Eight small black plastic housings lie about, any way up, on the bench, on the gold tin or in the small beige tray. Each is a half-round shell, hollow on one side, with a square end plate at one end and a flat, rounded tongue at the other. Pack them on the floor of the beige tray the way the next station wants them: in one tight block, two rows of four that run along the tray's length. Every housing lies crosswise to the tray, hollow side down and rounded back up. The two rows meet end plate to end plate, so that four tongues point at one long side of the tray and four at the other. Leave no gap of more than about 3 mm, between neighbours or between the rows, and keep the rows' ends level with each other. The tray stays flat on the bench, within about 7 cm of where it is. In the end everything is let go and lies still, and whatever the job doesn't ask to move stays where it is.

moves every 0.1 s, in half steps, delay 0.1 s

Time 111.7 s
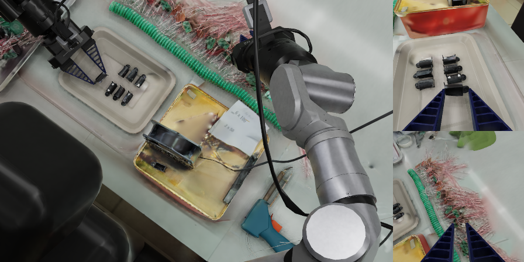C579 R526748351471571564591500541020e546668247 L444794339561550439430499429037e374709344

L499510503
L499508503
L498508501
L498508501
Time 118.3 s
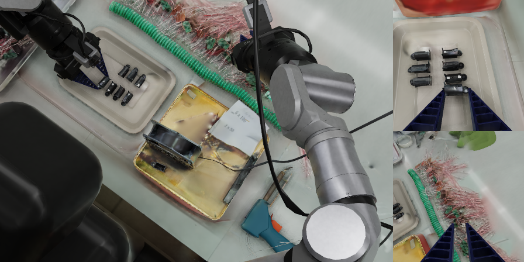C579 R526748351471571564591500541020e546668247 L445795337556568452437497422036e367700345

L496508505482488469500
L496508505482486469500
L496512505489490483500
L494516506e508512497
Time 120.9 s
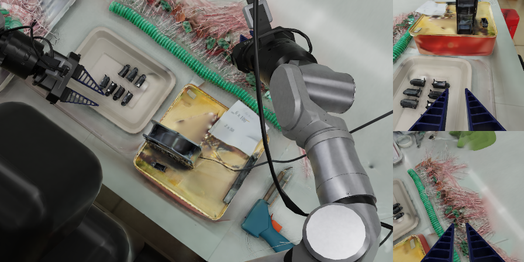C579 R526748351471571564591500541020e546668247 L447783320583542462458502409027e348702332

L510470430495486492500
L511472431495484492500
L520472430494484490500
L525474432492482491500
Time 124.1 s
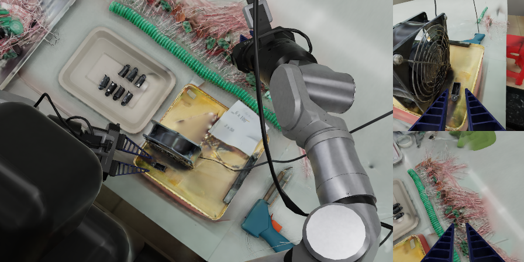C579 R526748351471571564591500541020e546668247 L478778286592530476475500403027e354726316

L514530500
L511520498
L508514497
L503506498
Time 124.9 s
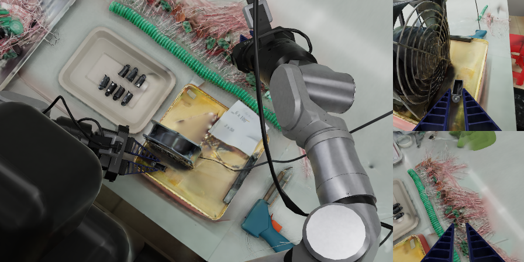C579 R526748351471571564591500541020e546668247 L481783286592530476475500403016e358730315

L501500497501500502494
L500494500500500500494
L500490500500500500494
L489474502
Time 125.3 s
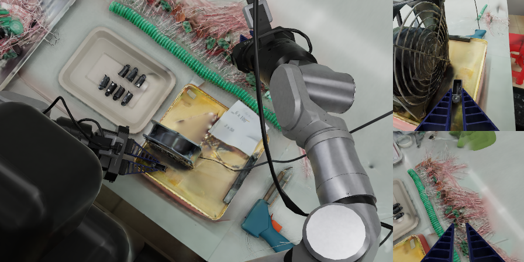C579 R526748351471571564591500541020e546668247 L480782286592531476474500403016e357729316

L481462503
L487474501
L497490499
hold
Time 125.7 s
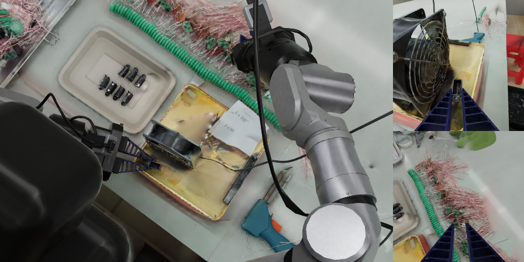C579 R526748351471571564591500541020e546668247 L478778286592531475474500403016e354725317

hold
L473496513500496507490
L444494524498492515490
L443494522498492515490
L450492525498492515490
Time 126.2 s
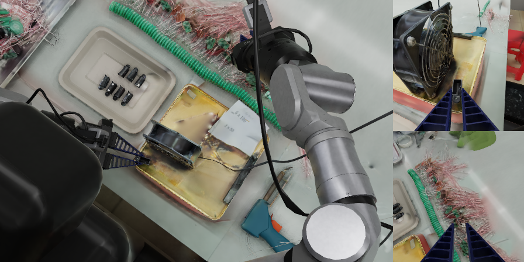C579 R526748351471571564591500541020e546668247 L470777289590538479478498402016e349719318

L443496534498490520490
L439498539500488522490
L462496522499492513490
L466500529499492513490
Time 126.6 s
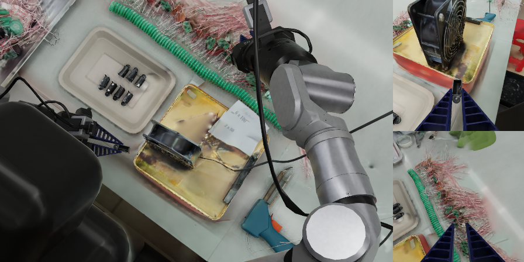C579 R526748351471571564591500541020e546668247 L459777296586549485486494401016e342709321

L457506544498490520490
L450508556501490523490
L458506557499490524490
L459508559498488527490
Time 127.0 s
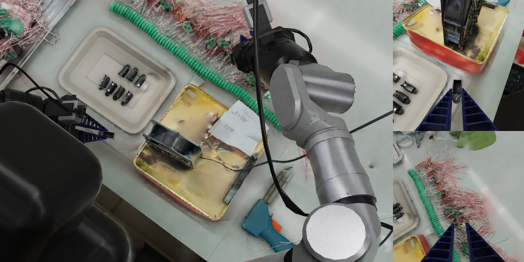C579 R526748351471571564591500541020e546668247 L450779306577563490495491401016e341700326

L471504547501490521490
L471508547501490523490
L466510555499488532490
L480504539501494521490
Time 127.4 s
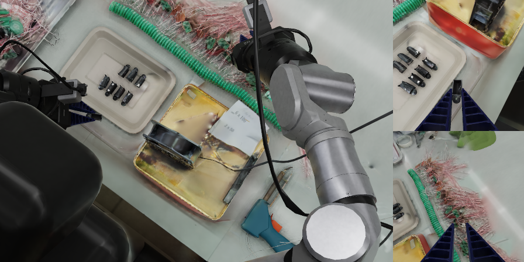C579 R526748351471571564591500541020e546668247 L442782317564577496507490401016e344692332

L487502535498494520490
L475512542496488531490
L477508557501488535490
L478508552499488536490
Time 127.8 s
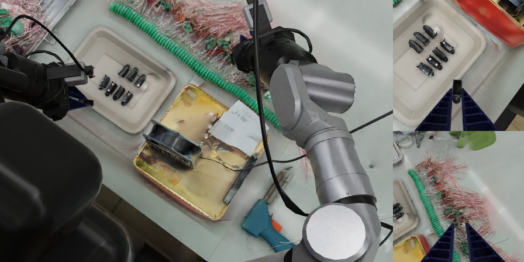C579 R526748351471571564591500541020e546668247 L437783325547588498516490402015e350690339

L485508547498488534490
L489508545497488535490
L494506542497488535490
L498506542497488535490
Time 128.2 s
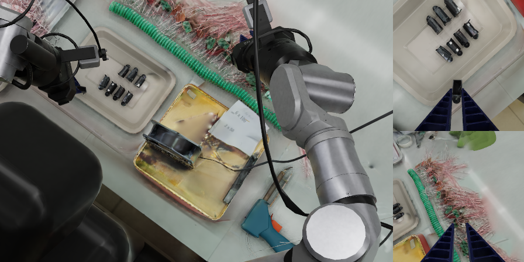C579 R526748351471571564591500541020e546668247 L434785333522598498527492404015e361693345

L504508536494486535490
L505506535494486535490
L506508532494486535490
L506510527494486535490
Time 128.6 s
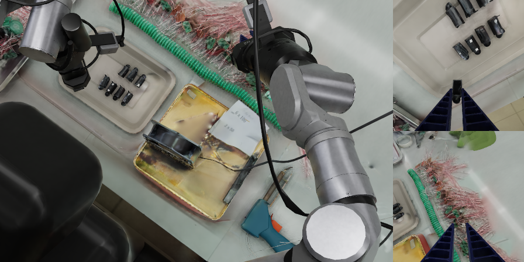C579 R526748351471571564591500541020e546668247 L434787338500600494537495407015e375698349

L504512521494486535490
L503512519492486536490
L500514514492484536490
L499514510492482536490
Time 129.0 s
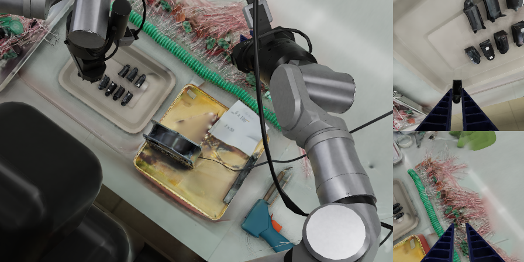C579 R526748351471571564591500541020e546668247 L435789341473595486548501412015e396703350

L497512507491482534504e594500487
L497512507491482534500e598496483
L499510513496488524490
L498510508499494513490
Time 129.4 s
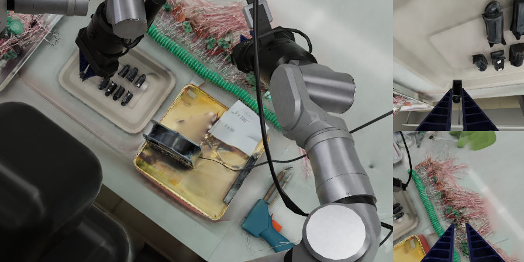C579 R526748351471571564591500541020e546668247 L434792341456587476556505417015e410705347

L497508507500498504504
L499508503
L499508503501500502490e513486501
L499510503e515484502
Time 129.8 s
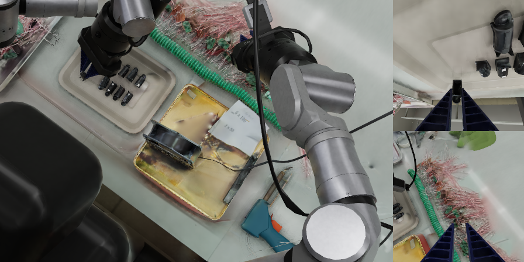C579 R526748351471571564591500541020e546668247 L434794341454585474557507418015e415706345

L498506508503500501504
L499506503
L501504502500500500490
L498506501
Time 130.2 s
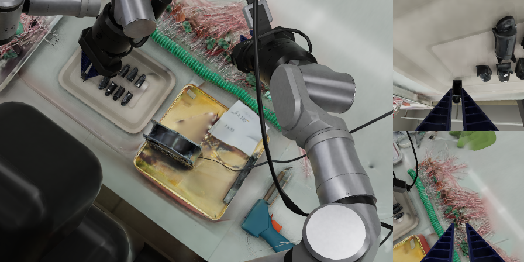C579 R526748351471571564591500541020e546668247 L434795342453585475557507418015e416704345

L498504501500500500504
L498504501e508488502
L499504503500500500490e511486502
L498502508
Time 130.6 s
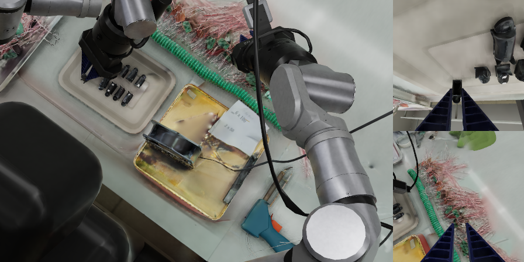C579 R526748351471571564591500541020e546668247 L434796341453585474557507418015e417704345

L499502506503502501517
L500502504502502499517
L499502503500500500513
hold
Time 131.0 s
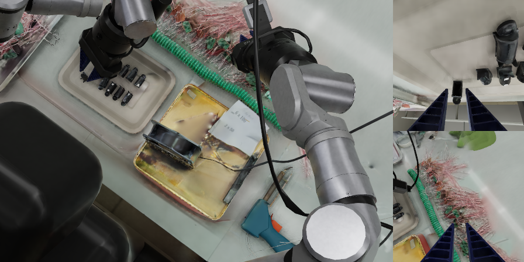C579 R526748351471571564591500541020e546668247 L434796342453585475557507418030e418703345

hold
hold
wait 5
L500500500510502486500
L499500498519502474500
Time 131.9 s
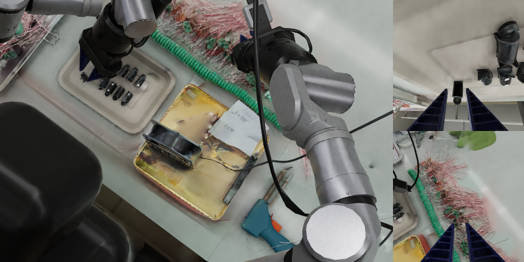C579 R526748351471571564591500541020e546668247 L434796343456587478558508419030e414701347

L497496495517504468500
L500498488516506466500
L499498491519504467500
L500498488517504468500
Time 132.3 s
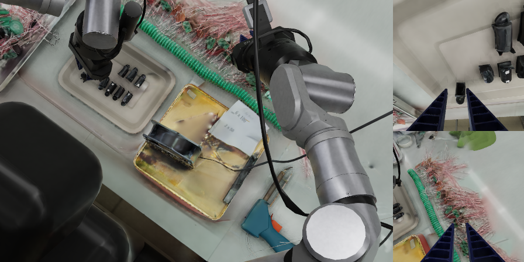C579 R526748351471571564591500541020e546668247 L434796343478597492559507419030e397694353

L496498490517504468500
L496498490518504469500
L497498488518504469500
L499498487517504468500
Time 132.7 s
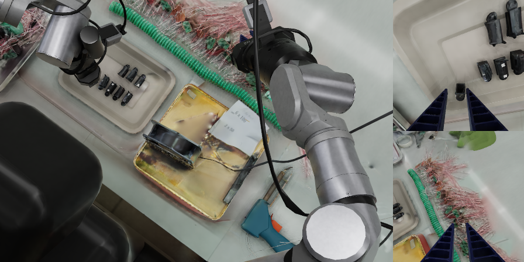C579 R526748351471571564591500541020e546668247 L434796343498600506558506419030e384690353

L496498486517504468500
L494498487517504468500
L494500487516504469500
L494500487517502470500
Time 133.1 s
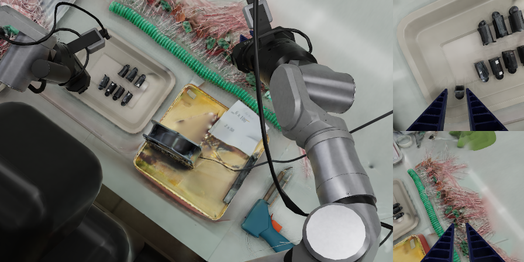C579 R526748351471571564591500541020e546668247 L434795343522595520558504418030e371690350

L495500489517502470500
L494502487516502469500
L494504490517500470500
L494504490517500470500
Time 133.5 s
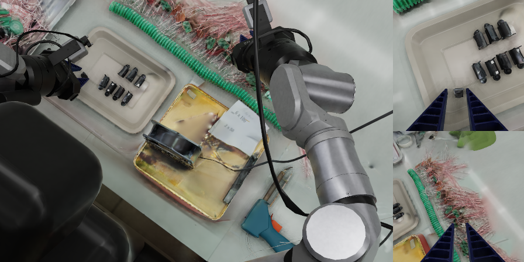C579 R526748351471571564591500541020e546668247 L434795342546582534557502418030e358695343

L498504494518502469500
L495506496518502469500
L495506496518502469500
L492508498518500472500
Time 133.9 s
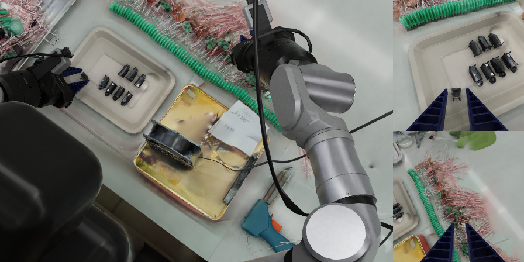C579 R526748351471571564591500541020e546668247 L435794342565563544556500417030e351701336

L494510502511500481500
L496510505508500490500
L500504504504500495500
hold
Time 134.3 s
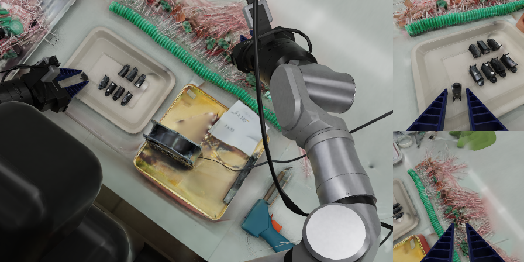C579 R526748351471571564591500541020e546668247 L434796342570553547556500417030e349706331

L501500502502500499479
L501500502502500499479
L501500502500500500487
L500500500500500500495
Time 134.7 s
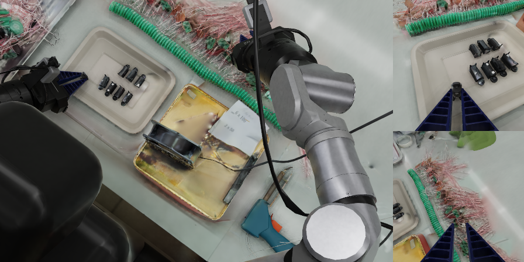C579 R526748351471571564591500541020e546668247 L434796342570553548556500417015e349706331

L500494500500500500495
L500488500500500500495
L502484499500500500504
L503484501
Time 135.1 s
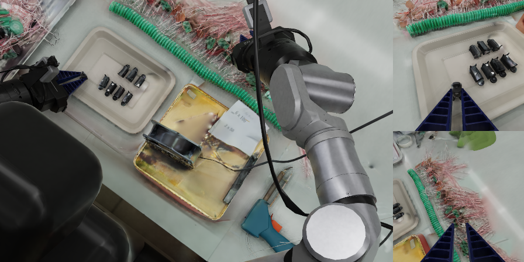C579 R526748351471571564591500541020e546668247 L434794342570553547556500417015e348705331

L503490501
L501494502
hold
hold
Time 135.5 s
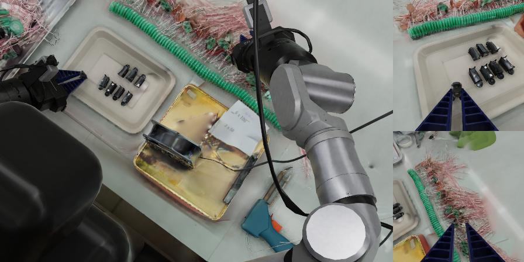C579 R526748351471571564591500541020e546668247 L434793342570553547556500417015e348704332

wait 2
L510498505489496509500
L518496510478494521500
L536484512476494522500
L542482514476494522500
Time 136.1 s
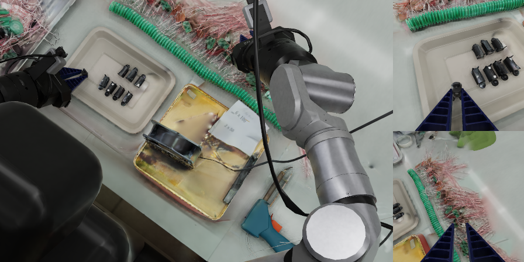C579 R526748351471571564591500541020e546668247 L436794344559568543560498420015e352700337

L546482516475494521500
L547480522478494521500
L546484523478492521500
L548484524478492521500
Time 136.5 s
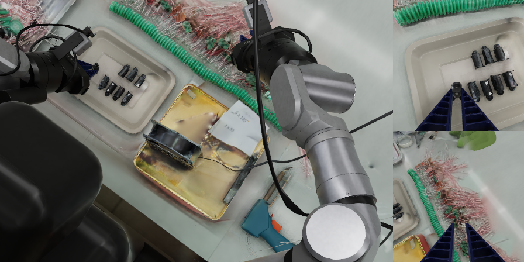C579 R526748351471571564591500541020e546668247 L444792346544585531565493425015e364694346

L539490525477492524500
L537492524479492523500
L528502522479492523500
L522508519477492524500
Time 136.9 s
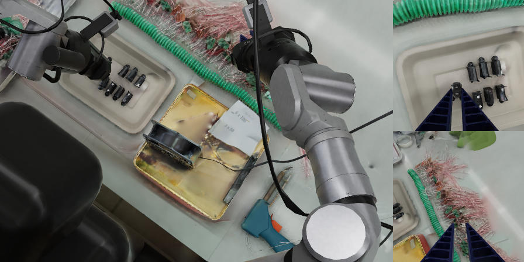C579 R526748351471571564591500541020e546668247 L450791348526595516570493429015e378691352

L514512517477490524500
L509514513478490526500
L504514510477490527500
L504512510477490524500
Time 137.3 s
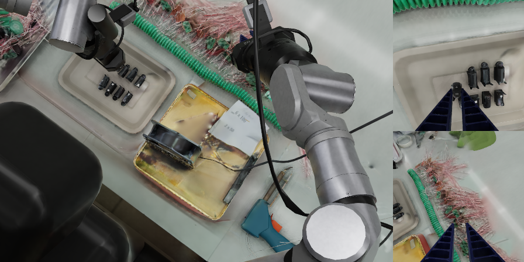C579 R526748351471571564591500541020e546668247 L451794349506600498575494435015e392692353

L502512511477488524500
L500510507477488527500
L500508507477490527500
L500508507476490525500
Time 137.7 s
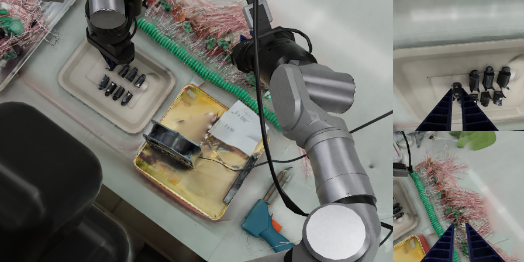C579 R526748351471571564591500541020e546668247 L451796349488597480580498440015e405697351

L501510509486490516500
L501510509497492507500
L500508504
L500506500
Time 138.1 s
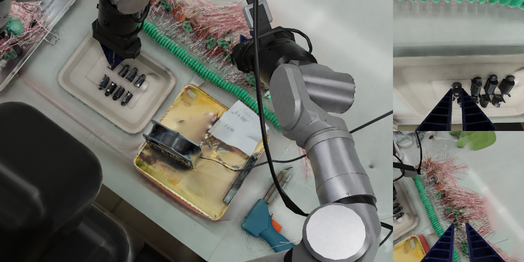C579 R526748351471571564591500541020e546668247 L451798350482595473582500443015e413701348

L497504499500500500514
L497504499500500500507
L497496499502500499500
L500488500505500497500
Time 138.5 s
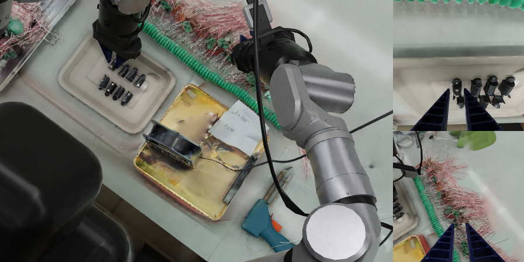C579 R526748351471571564591500541020e546668247 L451797349483595473583499444022e412700349

L503482501512502492500
L504478500517502489500
L511482491517502486538
L520488483519504485538
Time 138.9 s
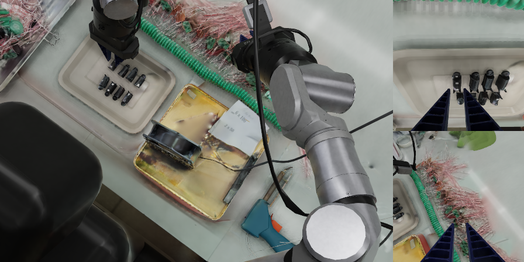C579 R526748351471571564591500541020e546668247 L452794350489598484583500444033e406696351

L522496479514504489540
L517500482510504494540
L512502490508500495539
L512500490507500496524
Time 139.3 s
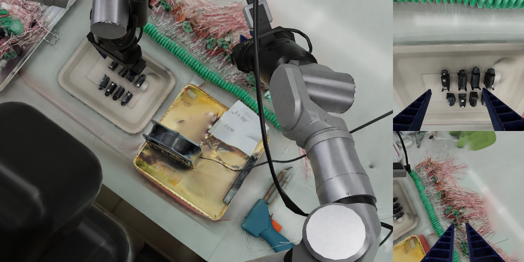C579 R526748351471571564591500541020e546668247 L456793346496600493582500443094e403693353

L507502496503502498509
L507502496
L507500496
L508500495
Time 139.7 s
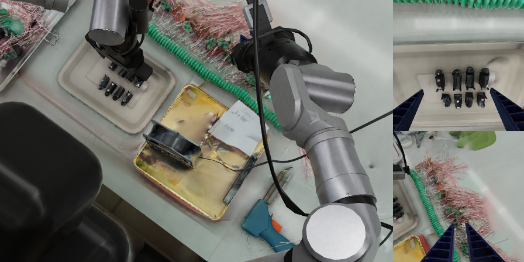C579 R526748351471571564591500541020e546668247 L457793345497600494582499443102e404693353

L508500495
L507500496
hold
hold
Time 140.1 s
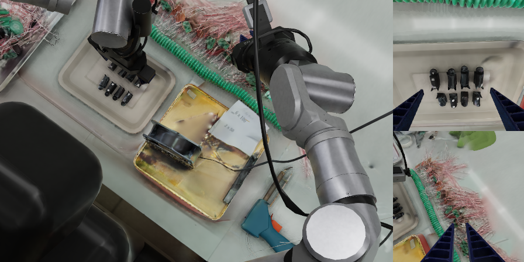C579 R526748351471571564591500541020e546668247 L459793344497600494582499442102e405693352

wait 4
L498514501
L500526500
L499528498
L499522498
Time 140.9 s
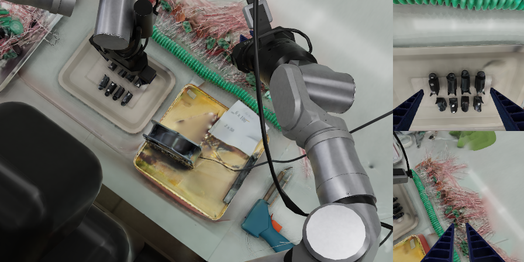C579 R526748351471571564591500541020e546668247 L459796344496600494582500442102e406695352

L499516498
L499514498
L499508498500500500493
L499504498500498500493
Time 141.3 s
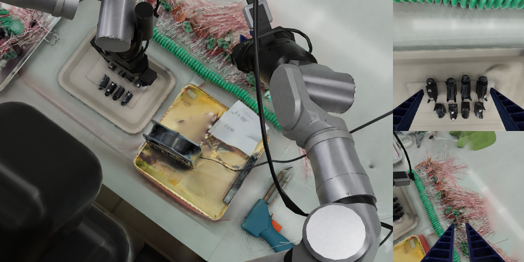C579 R526748351471571564591500541020e546668247 L459798345496600495582500443100e407696351

L501502497500500500488
L501502497499500498492
L501502497499500498488
L499502498500500500491
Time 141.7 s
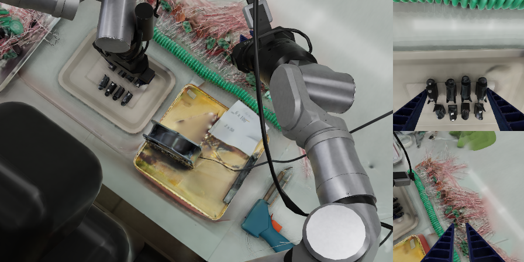C579 R526748351471571564591500541020e546668247 L459799344497600495582500443087e407697351

L501500497500500500487
L502500499500500500491
L502500499500500500487
L502500499500500500491
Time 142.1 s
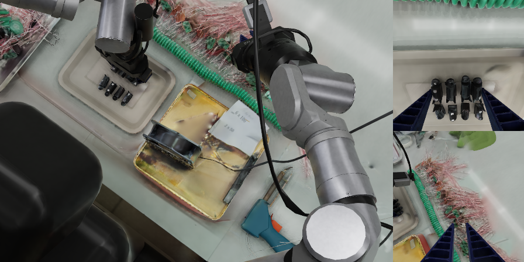C579 R526748351471571564591500541020e546668247 L459799344497600495582500443072e406697351

L500500500500500500489
L500500500500500500493
hold
hold
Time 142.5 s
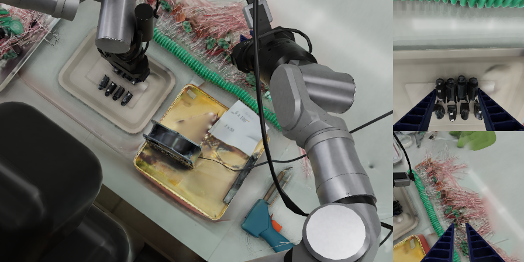C579 R526748351471571564591500541020e546668247 L459799344497600495582500443062e407697351

L500500500500500500516
L500498500500500500516
L501498497500500500529
L498498494500500500521
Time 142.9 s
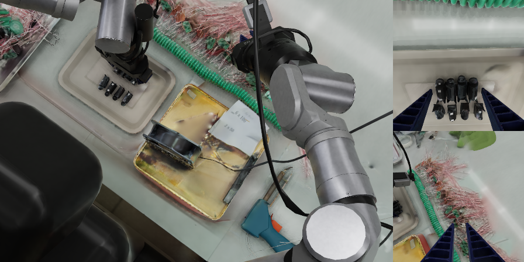C579 R526748351471571564591500541020e546668247 L459799344497600495582500443084e406697351

L491498482500500500512
L480498472
L472500461
L469504456
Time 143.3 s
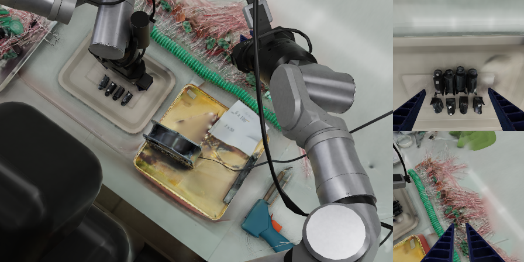C579 R526748351471571564591500541020e546668247 L456798339497600495583500444096e404696352

L477504465
L485502476
L494502490500502500493
L495502496498502501493
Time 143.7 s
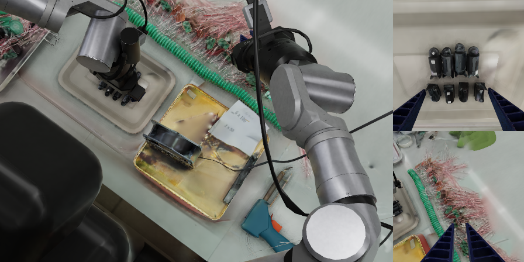C579 R526748351471571564591500541020e546668247 L453799334496600495582500443094e402696352

L497502499500500500488
L497500499500498500491
L499500498500500500487
L497502499500500500491
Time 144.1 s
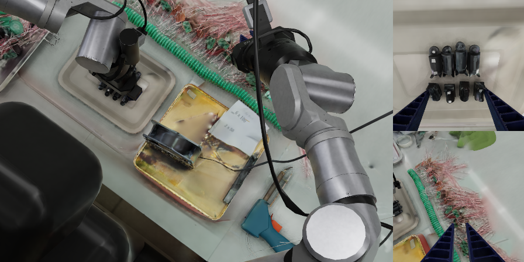C579 R526748351471571564591500541020e546668247 L453799334496600495582500443081e402696352

L497502499500500500487
L499500498500500500491
L500500500500500500488
L499500503500500500492
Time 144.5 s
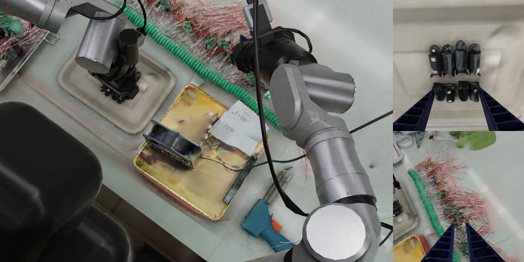C579 R526748351471571564591500541020e546668247 L452799334496600495582500443065e402696352

L499500503
L501500502
L502500503
L503500505
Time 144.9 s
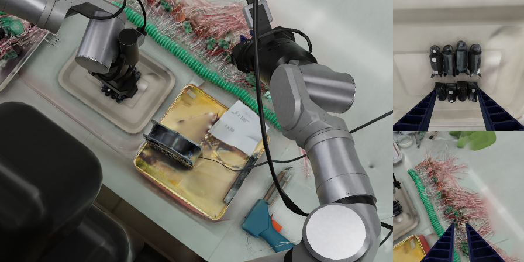C579 R526748351471571564591500541020e546668247 L452799335496600495582500443062e402696352

L508500509
L510500512
L510498512
L508498512
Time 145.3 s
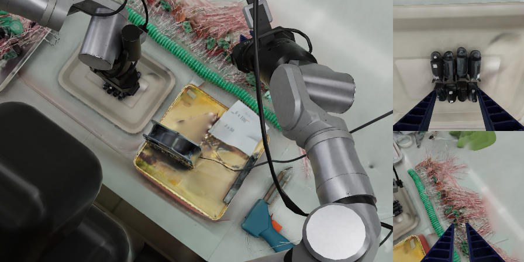C579 R526748351471571564591500541020e546668247 L454799336496600495582500443062e402696352

L505498508
L505498504
L503498501500500500513
L503498501500500500513
